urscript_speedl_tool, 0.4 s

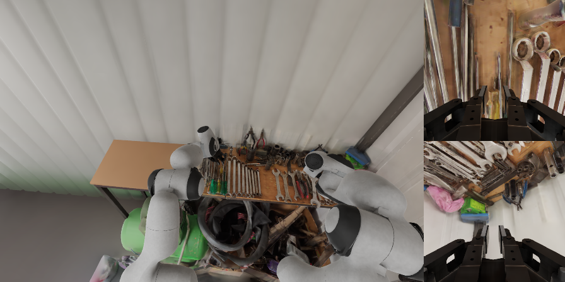R 624 868 630, 60 63 49, -63 1 77, 15. L 68 1101 774, 34 94 -4, 93 -34 -10, 22. Camera 1146, 1 75 66, 100 -1 0

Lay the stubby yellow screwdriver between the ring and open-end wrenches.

speedl(in_tool([-0.025, -0.056, 0.014, 0.06, 0.01, 0.05]), a=5) # right
rq_move(210) # right
speedl(in_tool([-0.005, -0.002, -0.001, 0.01, 0.00, 0.00]), a=5) # left
rq_move(190) # left
